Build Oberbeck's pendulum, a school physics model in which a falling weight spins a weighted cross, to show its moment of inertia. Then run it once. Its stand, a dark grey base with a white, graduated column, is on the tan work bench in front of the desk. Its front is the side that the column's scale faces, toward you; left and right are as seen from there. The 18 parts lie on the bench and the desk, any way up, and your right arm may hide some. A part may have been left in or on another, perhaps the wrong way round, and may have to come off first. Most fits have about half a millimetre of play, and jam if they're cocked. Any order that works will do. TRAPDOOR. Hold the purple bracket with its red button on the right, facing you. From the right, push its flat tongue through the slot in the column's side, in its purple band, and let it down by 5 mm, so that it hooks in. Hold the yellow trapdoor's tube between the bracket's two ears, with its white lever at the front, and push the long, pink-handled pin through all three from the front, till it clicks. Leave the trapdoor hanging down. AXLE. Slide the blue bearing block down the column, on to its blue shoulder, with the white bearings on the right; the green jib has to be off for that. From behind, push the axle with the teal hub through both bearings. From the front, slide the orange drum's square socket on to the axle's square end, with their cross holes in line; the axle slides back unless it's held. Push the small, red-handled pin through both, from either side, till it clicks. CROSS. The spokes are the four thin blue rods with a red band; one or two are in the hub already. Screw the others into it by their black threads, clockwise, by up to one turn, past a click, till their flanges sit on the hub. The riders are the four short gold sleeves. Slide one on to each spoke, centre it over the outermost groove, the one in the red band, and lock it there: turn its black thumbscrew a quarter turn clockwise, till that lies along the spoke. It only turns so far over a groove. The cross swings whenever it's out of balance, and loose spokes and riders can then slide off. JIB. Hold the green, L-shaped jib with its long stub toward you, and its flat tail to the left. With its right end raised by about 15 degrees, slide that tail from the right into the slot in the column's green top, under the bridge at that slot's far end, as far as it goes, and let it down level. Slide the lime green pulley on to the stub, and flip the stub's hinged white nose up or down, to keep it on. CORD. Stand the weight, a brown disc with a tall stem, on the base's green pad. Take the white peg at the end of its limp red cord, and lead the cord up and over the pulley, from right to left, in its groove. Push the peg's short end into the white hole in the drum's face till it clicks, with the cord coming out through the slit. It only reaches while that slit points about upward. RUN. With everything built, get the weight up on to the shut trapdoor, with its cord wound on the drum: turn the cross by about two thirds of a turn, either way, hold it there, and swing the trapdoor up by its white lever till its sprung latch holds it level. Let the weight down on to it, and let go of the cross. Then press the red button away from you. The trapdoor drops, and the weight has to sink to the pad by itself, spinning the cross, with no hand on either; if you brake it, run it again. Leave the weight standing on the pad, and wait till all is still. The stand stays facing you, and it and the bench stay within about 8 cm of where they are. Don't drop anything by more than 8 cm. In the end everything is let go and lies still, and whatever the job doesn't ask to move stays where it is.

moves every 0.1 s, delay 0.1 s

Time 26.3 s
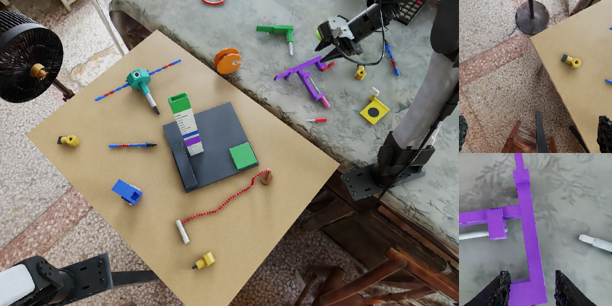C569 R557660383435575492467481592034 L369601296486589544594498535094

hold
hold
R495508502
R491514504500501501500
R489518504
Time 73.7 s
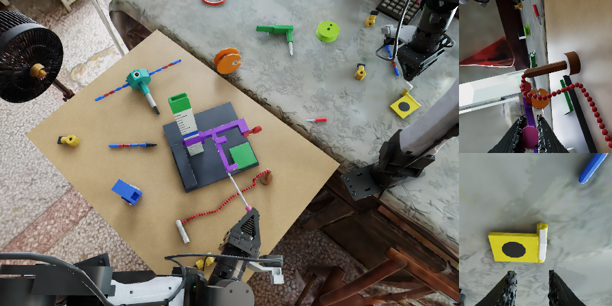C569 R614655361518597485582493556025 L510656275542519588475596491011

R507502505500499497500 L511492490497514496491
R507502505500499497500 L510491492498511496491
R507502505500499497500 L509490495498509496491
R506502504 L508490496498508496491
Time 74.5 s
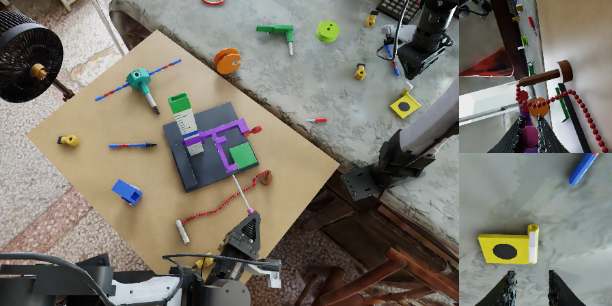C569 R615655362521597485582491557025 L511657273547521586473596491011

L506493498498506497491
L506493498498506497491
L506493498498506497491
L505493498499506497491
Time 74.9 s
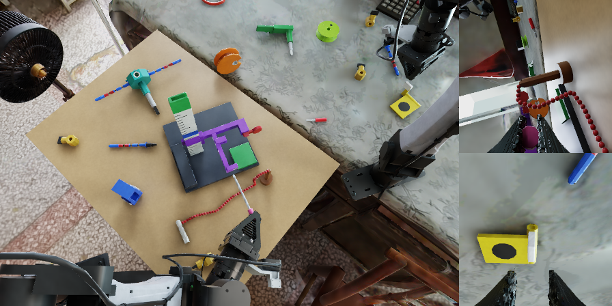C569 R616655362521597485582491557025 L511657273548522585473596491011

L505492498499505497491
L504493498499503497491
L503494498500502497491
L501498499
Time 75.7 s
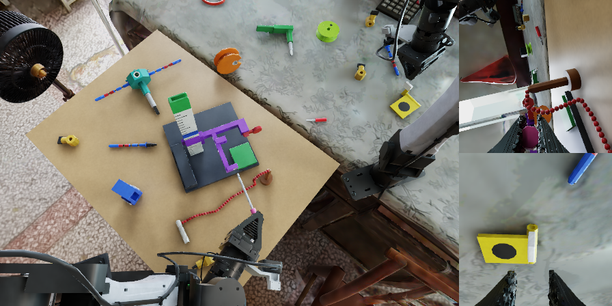C569 R616655362521597485582491557025 L513655273552520583477597491011

L499503500
L499503500
L499503500
L500503500
L500502500
L500502500
L500502500
L500502500
hold
L500502500
R502509499 L500502500
R503516499501500500500
R504522498
R502524495
R502521494
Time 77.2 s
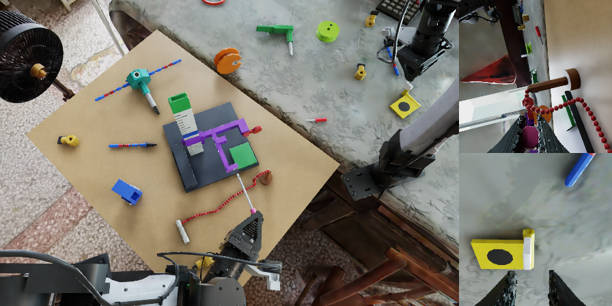C569 R617659362521597486582490556025 L513655273552520583476597491011

R502517495
R501514495499500500500
R501513495
R501514494
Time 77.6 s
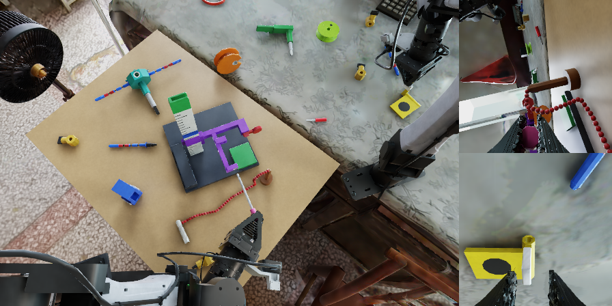C569 R617662362521597486582490556025 L513655273552520583476597491011

R501514493
R501513493
R501512495
R500510495
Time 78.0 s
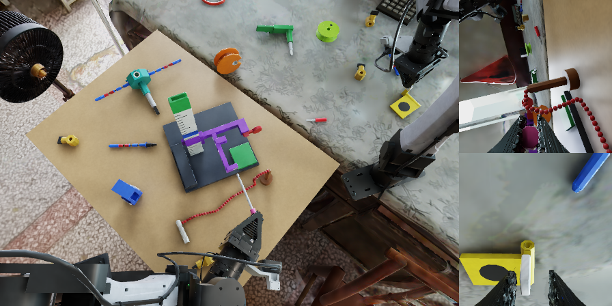C569 R618664362521597486583490555025 L513655273552520583476597491011

R499509494
R499508494
R499507493
R499507494
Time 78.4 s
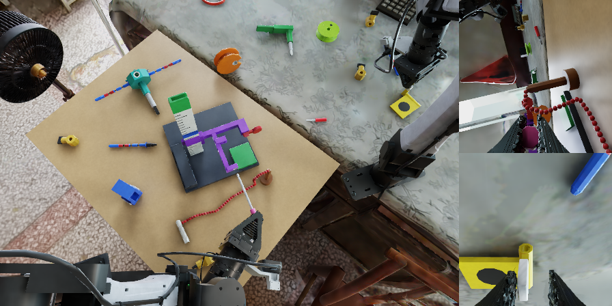C569 R618664362521597486583490555025 L513655273552520583476597491011

R499507493
R499505494
R500503497
hold
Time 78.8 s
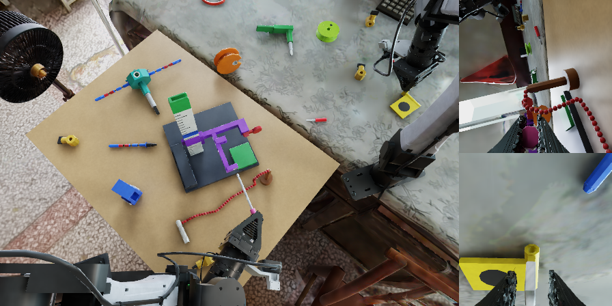C569 R618666360521597485582491556025 L513655273552520583476597491011

hold
R500500499500500500495
R500500499499500500495
R500500499499500500490
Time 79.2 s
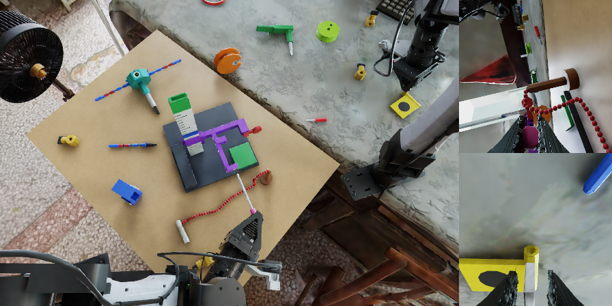C569 R618666360521597485582491556021 L513655273552520583476597491011

R500500500500500500490
R500499500500500500491
R500499500500500500494
R500499500500500500495
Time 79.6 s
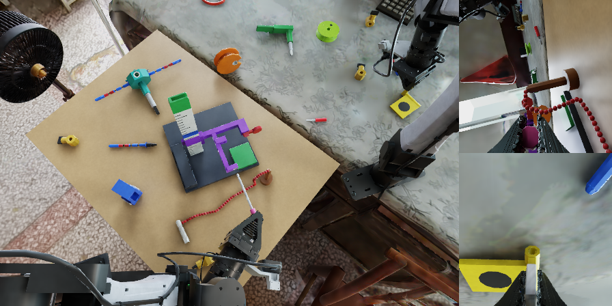C569 R618666360521597485582491556006 L513655273552520583476597491011

R500499500500500500495
R500499500500500500495
hold
R500499500500500500505
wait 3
R500489499
R500479499
R496469498500499501500
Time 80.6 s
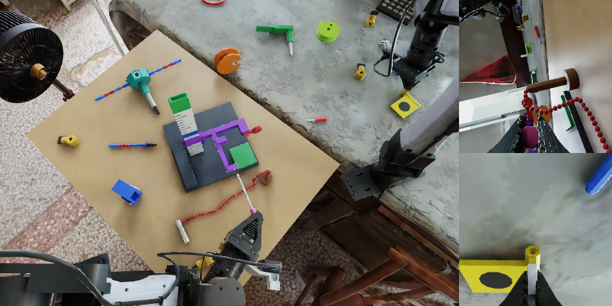C569 R618666360521596484582492556005 L513655273552520583476597491011

R492461499500498502500
R486451503503494503500
R481444508504491504500
R471450514506485504500
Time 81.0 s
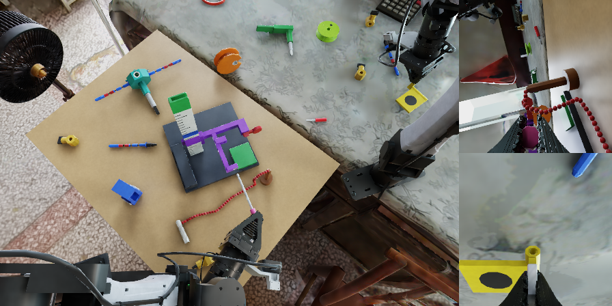C569 R617655362521597486581491558006 L513655273552520583476597491011

R463458518508480505500
R467473511506483505500
R472480510506485505500
R475482512507487504500
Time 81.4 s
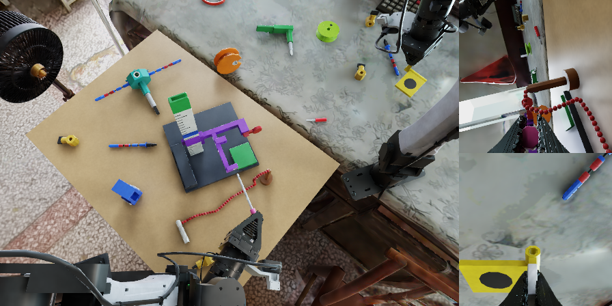C569 R610647366521597493570489571006 L513655273552520583476597491011

R473480516509487504500
R471478519511486505500
R465475520512483505500
R458473520513479506500
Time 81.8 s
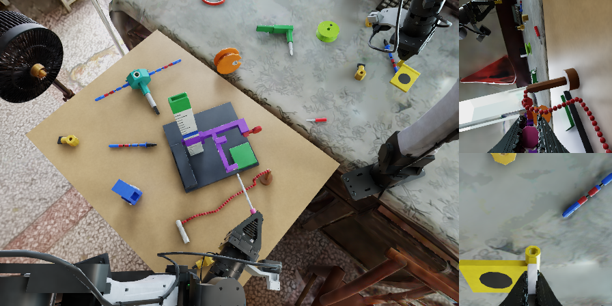C569 R604644369521598499560488579006 L513655273552520583476597491011

R451472520514476507500
R449471519514475507500
R448471518514474507500
R447472517514474508500
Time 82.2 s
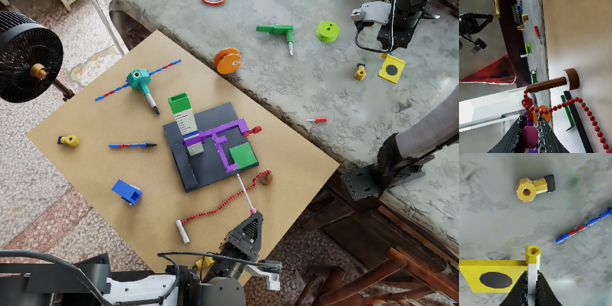C569 R591639372517598510539484591006 L513655273552520583476597491011

R446472514514474509500
R446471512515475509500
R445470510515474510500
R444469508515474510500
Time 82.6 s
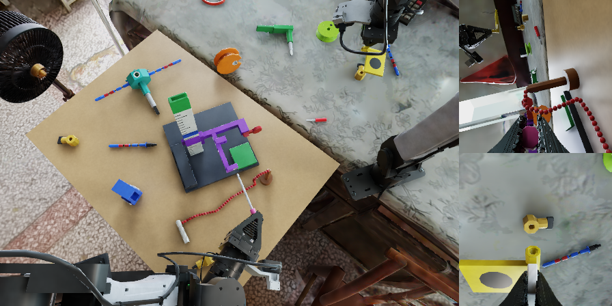C569 R577635372510598519516480597006 L513655273552520583476597491011

R444469506515474510500
R443468504515474511500
R443468501515474511500
R443466499515474512500
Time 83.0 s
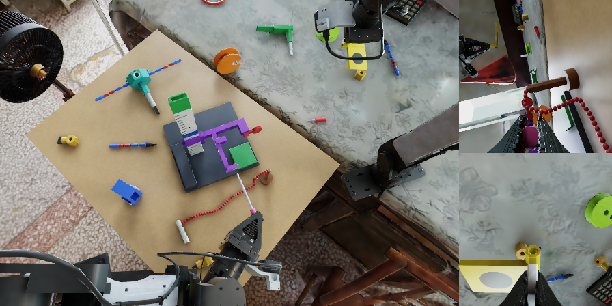C569 R563631371501597526492474596006 L513655273552520583476597491011

R456470501512481511500
R456470499512481512500
R453469497512479512500
R458471497511482511500
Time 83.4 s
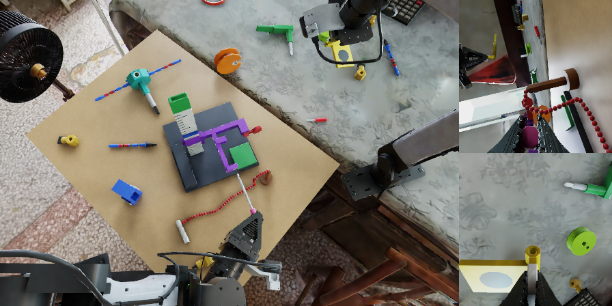C569 R555629368493595530477470592006 L513655273552520583476597491011

R456470493512481512500
R454469490512480513500
R449470483512476513500
R448474479511474513500
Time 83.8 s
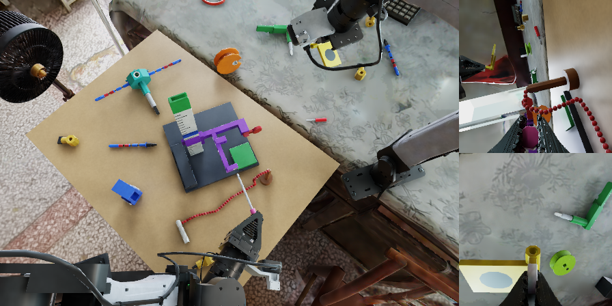C569 R543625364483593532459463583005 L513655273552520583476597491011

R449474477511473513500
R449474475510473514500
R461478482508480512500
R462478480508481513500
